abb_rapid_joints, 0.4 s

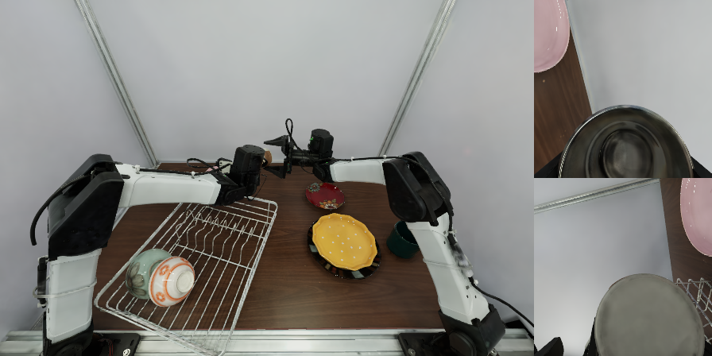R joints 27 138 103 33 -54 101, 494 4 207, 16 99 -1, -20 2 -98, 90. L joints -48 120 87 14 -45 -98, 472 55 201, 97 -2 -23, 23 -9 97, 76. Camera -87 6 582, 77 0 -63, 0 -100 0
T_ROB_R: MoveAbsJ [26.9,137.5,103.4,33.1,-54.3,101.4], vmax, fine, tool0;
T_ROB_R: g_MoveTo 90.0;
T_ROB_L: MoveAbsJ [-48.2,119.8,86.7,14.2,-45.1,-98.3], vmax, fine, tool0;
T_ROB_L: g_MoveTo 76.0;

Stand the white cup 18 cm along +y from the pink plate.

T_ROB_R: MoveAbsJ [24.1,126.3,83.0,41.1,-51.5,99.6], vmax, fine, tool0;
T_ROB_R: g_MoveTo 90.8;
T_ROB_L: MoveAbsJ [-48.7,119.9,86.7,15.8,-45.4,-99.3], vmax, fine, tool0;
T_ROB_L: g_MoveTo 36.2;
